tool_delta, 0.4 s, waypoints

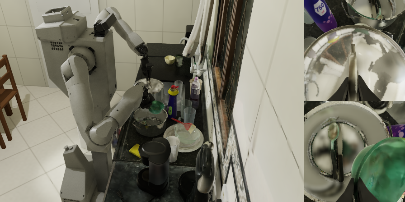R -22 1085 1514, 19 90 39, 85 -35 40, 5. L -24 1051 1822, 20 81 -55, -94 0 -33, 13. Camera 1281, 0 56 83, 100 0 0

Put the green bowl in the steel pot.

R507479544501502500495 L500500500500500500487
